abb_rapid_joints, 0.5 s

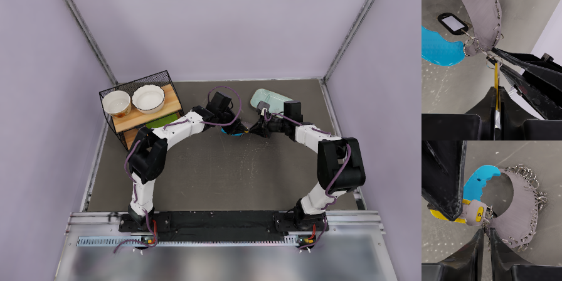R joints 6 95 52 -1 -55 -38, 365 -136 107, 31 86 -39, 94 -35 -2, 9. L joints -41 115 90 -23 17 -76, 349 -98 138, 30 -65 -70, 37 -60 71, 4. Camera -165 16 960, 49 3 -87, 0 -100 -3
T_ROB_R: MoveAbsJ [6.1,94.7,51.9,-0.6,-55.3,-38.0], vmax, fine, tool0;
T_ROB_R: g_MoveTo 8.8;
T_ROB_L: MoveAbsJ [-40.6,114.7,90.2,-22.6,17.0,-76.4], vmax, fine, tool0;
T_ROB_L: g_MoveTo 4.0;

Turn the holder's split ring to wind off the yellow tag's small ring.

T_ROB_R: MoveAbsJ [6.5,94.3,51.5,0.3,-55.3,-37.2], vmax, fine, tool0;
T_ROB_R: g_MoveTo 8.4;
T_ROB_L: MoveAbsJ [-40.6,114.7,90.5,-22.8,17.0,-76.4], vmax, fine, tool0;
T_ROB_L: g_MoveTo 0.1;
